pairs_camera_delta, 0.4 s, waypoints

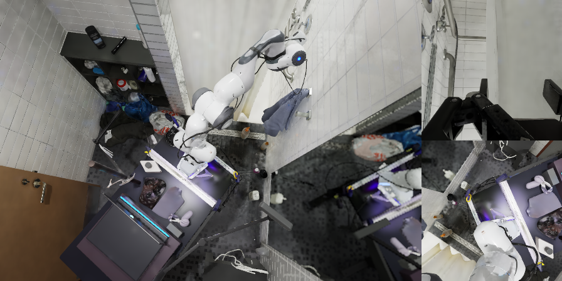R 390 -574 1332, -1 -60 80, -100 -1 -2, 63. Camera 2084, 0 -27 -96

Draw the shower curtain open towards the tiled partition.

position x=+16 y=-45 z=+20 rotation rx=+1.0 ry=+1.2 rz=-1.1 grip=-6
